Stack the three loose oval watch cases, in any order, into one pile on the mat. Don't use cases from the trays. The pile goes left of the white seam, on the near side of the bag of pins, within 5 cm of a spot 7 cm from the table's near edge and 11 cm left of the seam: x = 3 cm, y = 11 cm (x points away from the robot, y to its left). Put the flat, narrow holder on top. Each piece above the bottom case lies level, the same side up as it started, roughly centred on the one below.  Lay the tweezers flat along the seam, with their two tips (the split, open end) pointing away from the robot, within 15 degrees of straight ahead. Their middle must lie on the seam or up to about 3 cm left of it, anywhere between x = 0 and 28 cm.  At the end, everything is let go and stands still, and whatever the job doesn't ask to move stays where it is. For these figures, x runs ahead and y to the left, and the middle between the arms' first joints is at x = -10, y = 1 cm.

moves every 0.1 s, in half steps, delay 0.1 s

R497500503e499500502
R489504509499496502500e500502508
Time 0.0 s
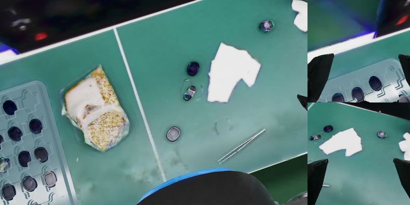C578 R563633288446557562577503564082e581632230 L418640291505561579600498495082e437626222

R476508518499490504500e500502519
R460510527498486506500e499504529
R446514533498480508500e498504539
R432518535496478507500e496504545
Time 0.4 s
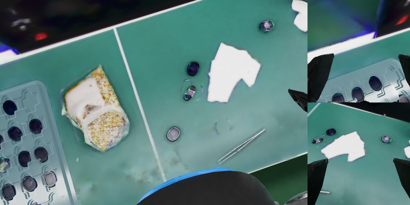C578 R560634291443556560574505567082e581633233 L418640291505561579600498495082e437626222

R423522537494476506500e495500551
R414524534493472502500e493498555
R409528528492472500500e492496558
R407532523491472495500e490492560
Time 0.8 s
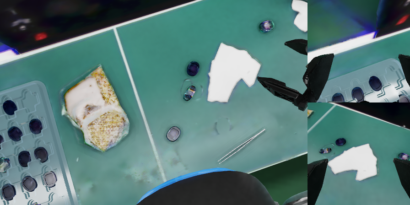C578 R545637298432555548562510577082e580633243 L418640291505561579600498495082e437626222

R409536517490474493500e488488559
R415538511491476489500e486484558
R423540505491478482500e485482556
R432540502494480479500e485478554
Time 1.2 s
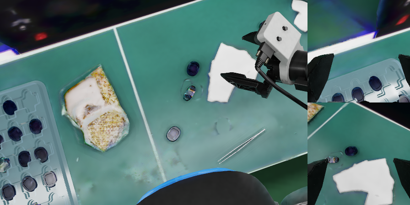C578 R530643302429562535551511585082e578631253 L418640291505561579600498495082e437626222

R446540500495484477500e485476548
R459542498495488477500e487478540
R468534501496490478500e487478536
R479530502498492479500e489480530
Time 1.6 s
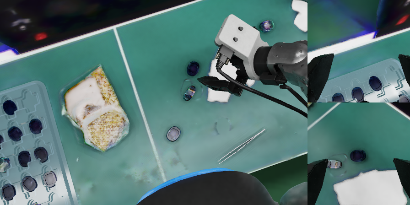C578 R521651302436572526544507590082e576627262 L418640291505561579600498495082e437626222

R487524502502494482500e490482524
R493518502502496486500e495486517
R494506505502498492500e496490511
R494496506e498494508
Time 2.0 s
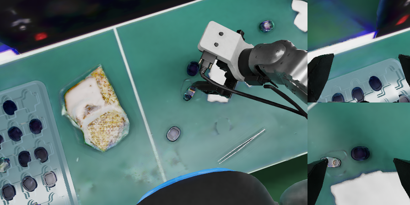C578 R519656302444580523542503591082e574625265 L418640291505561579600498495082e437626222

R494490506
R496488507
R496486507
R496486507
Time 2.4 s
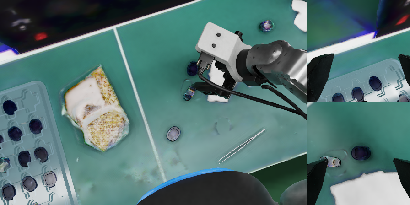C578 R519657302445581522541503591082e574624266 L418640291505561579600498495082e437626222

R496488507
R496490505
R499494504
hold
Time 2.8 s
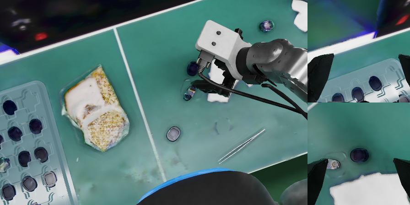C578 R519656303445580523541502591082e574624266 L418640291505561579600498495082e437626222

hold
hold
hold
R493510502500500500463
R488522505500498500463
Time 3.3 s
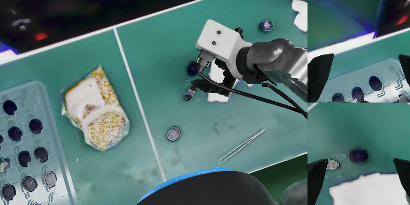C578 R519656303444580524541502591075e574624266 L418640291505561579600498495082e437626222

R486532504500496500477
R488532505501498498495
R491534503
R496538501
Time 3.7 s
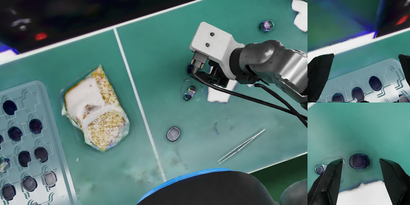C578 R516660303444579523540502592046e573625266 L418640291505561579600498495082e437626222

R497536501
R499530497
R499522497
R501514498
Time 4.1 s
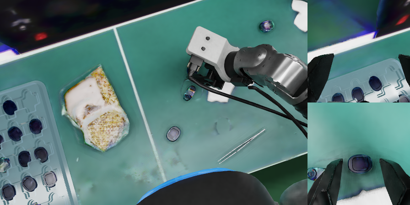C578 R516664304444579524540501592046e572627266 L418640291505561579600498495082e437626222

R501510496
R501508496
R501506496
R501506496
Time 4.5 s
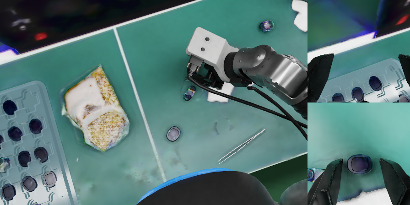C578 R516665304444579524540501592046e572627266 L418640291505561579600498495082e437626222

R501506496
R501506496498498499476
R499504497498498499476
R501504498498498499488
R501504498498500499492
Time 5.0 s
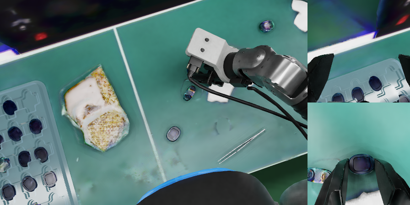C578 R515666304444579523540501592031e572627266 L418640291505561579600498495082e437626222

R501492498500500500492
R503480499501500498492
R488464477500486500490
R470450461505474504490
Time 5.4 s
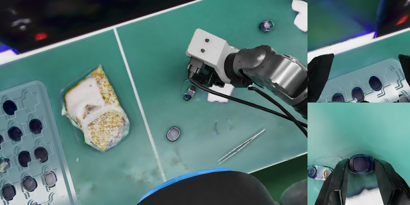C578 R516665303445580522539501592031e572627266 L418640291505561579600498495082e437626222

R460444448506464506490
R457446443505462506490
R459446443505462504490
R458448441503462503490
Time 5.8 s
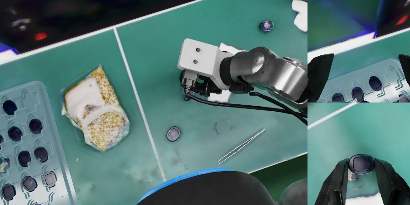C578 R510656295439578513520499598031e572624268 L418640291505561579600498495082e437626222

R475468459501474503490
R490488480499488502490
R498498493
R499496497
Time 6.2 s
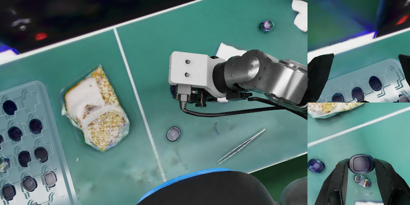C578 R506651289437578506506498600031e570622271 L418640291505561579600498495082e437626222

R498496499
R498496499
R497496501
hold
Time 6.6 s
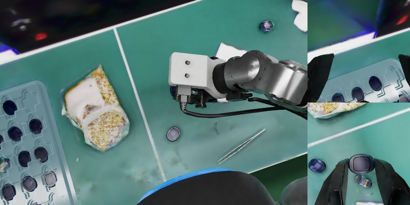C578 R506651289437578505506498600031e570622271 L418640291505561579600498495082e437626222

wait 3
R493500496500498500490e495500503
R472500483499490504490e486502510
R447502462498480508490e471502518
R425504439495472509490e456502526
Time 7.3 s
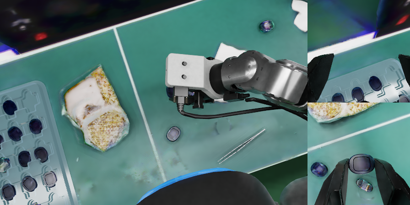C578 R502650287435576503502498600031e568622272 L418640291505561579600498495082e437626222

R413506416493466508490e444498533
R413510397492460504490e432492535
R425516386494460500490e427486534
R442524383495462494490e426482529
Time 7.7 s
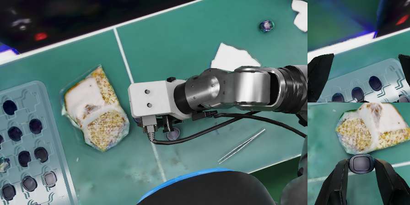C578 R487649273432572487481499598031e558620278 L418640291505561579600498495082e437626222

R463532390497466489490e428478523
R480536404499470483490e432474516
R495538423502478482490e440476511
R505534445503484484490e454480507
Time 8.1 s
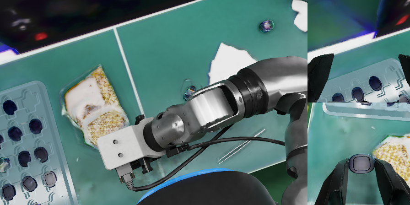C578 R479653255439575474460500592031e546616282 L418640291505561579600498495082e437626222

R508526467504490489490e472486502
R505514483502496494490e487494502
R502506492
R501502496
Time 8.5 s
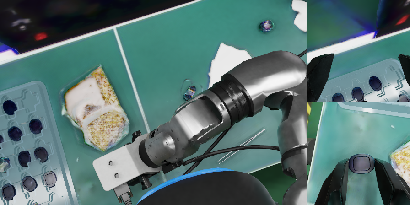C578 R480656250445579472456501590031e540614283 L418640291505561579600498495082e437626222

hold
hold
R495510494
R490520491
R485526493
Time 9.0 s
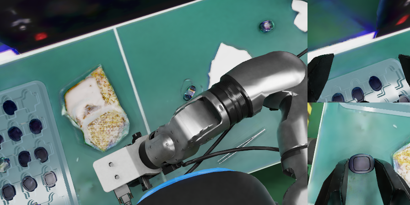C578 R480657249446579472455501589031e540614283 L418640291505561579600498495082e437626222

R486530498
R487532496
R490528497
R496522499
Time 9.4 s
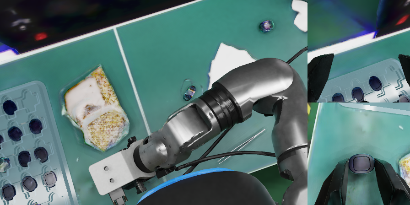C578 R477662248446579472456501590031e538617281 L418640291505561579600498495082e437626222

R498516499
R499512497
R499508497500498500516
R501504496500498500516
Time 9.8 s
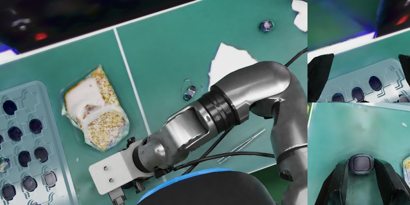C578 R477665249446579473456501590032e538619281 L418640291505561579600498495082e437626222

R501502496498498499511
R499502496
R499488496
R501474498
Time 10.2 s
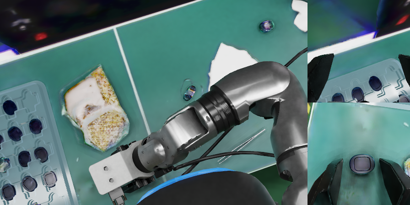C578 R477665248446579472455501589045e538618281 L418640291505561579600498495082e437626222

R521456513503492499500
R543450530503486497500
R557448539503482497500
R557446533501478496500
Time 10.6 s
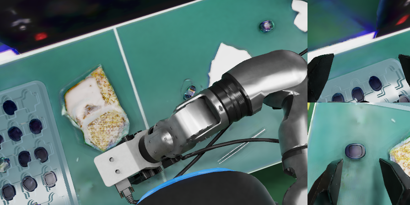C578 R482658253449581472452500588045e542612283 L418640291505561579600498495082e437626222

R532464518500484500500
R512482502499492502500
R498494493
hold
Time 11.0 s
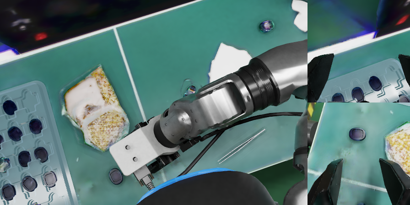C578 R488653256452581468445501584045e549606284 L418640291505561579600498495082e437626222

hold
hold
hold
hold
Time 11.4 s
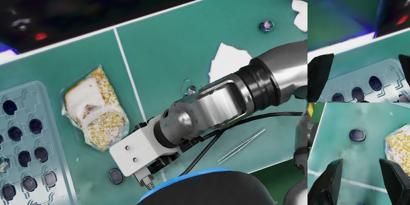C578 R487653256451581468445500584045e549606284 L418640291505561579600498495082e437626222

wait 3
R501500503e502498501
R501500509499498502500e506494500
R502500520499494504500e515488498
R507502532501490504500e521482498
R515504538503484505500e526476496
R527506540505478504500e531474495
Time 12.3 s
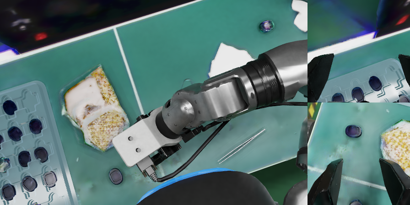C578 R488653260451580466443501582045e552604284 L418640291505561579600498495082e437626222

R544510541509470499500e532474491
R558514537510466495500e532476491
R569516534510464488500e531478489
R573516527509466486500e526480489
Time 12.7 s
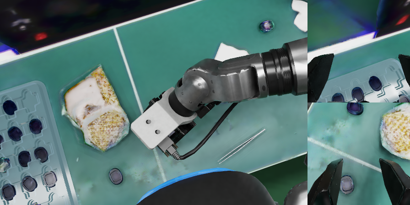C578 R496654267458582462431498572045e557600282 L418640291505561579600498495082e437626222

R567514521509472486500e519484491
R548510513505480489500e513490493
R523506505502488492500e505496497
R510502503501494496500
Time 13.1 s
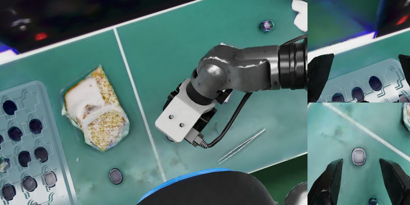C578 R506656270470586459421501561045e561597281 L418640291505561579600498495082e437626222

R503500503
hold
hold
R496510499
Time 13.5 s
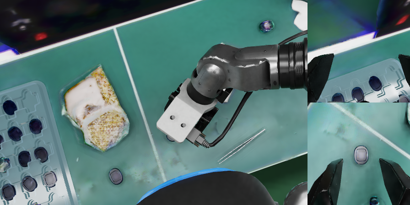C578 R507657270472587459420502560045e561597281 L418640291505561579600498495082e437626222

R494522494502502501500
R492530491
R495526494
R497526497
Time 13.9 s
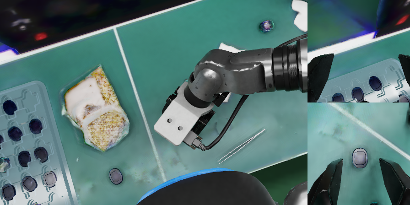C578 R506660269471587459420501560045e560599282 L418640291505561579600498495082e437626222

R500530500
R502528501
R502520501
R500516500
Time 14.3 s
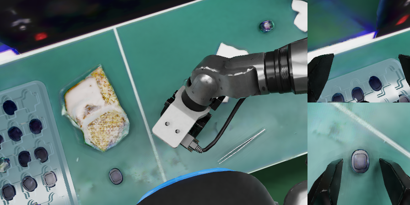C578 R505664269471587460420502560045e559601282 L418640291505561579600498495082e437626222

R501512498
R503508499
R503506499500500500469
R503504499498500499469
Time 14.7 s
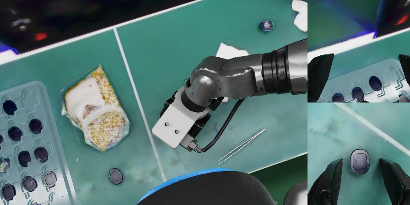C578 R505666269471587460420501560039e558602282 L418640291505561579600498495082e437626222

R503504499498502499482
R503504497498502499492
R503492497499500497492
R503482497499500497492
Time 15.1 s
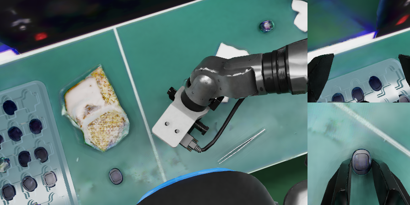C578 R505666270470587460420501560023e558602282 L418640291505561579600498495082e437626222

R471454478
R436430463
R446446466
R478474485
